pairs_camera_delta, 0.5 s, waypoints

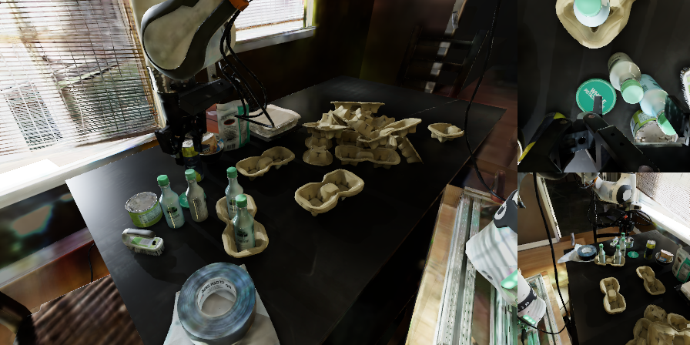R -171 -42 632, 2 81 59, -48 53 -70, 62. Camera 540, -4 -81 -58

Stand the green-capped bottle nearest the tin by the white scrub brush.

position x=+87 y=-14 z=-17 rotation rx=-1.5 ry=-31.9 rz=-24.4 grip=-1
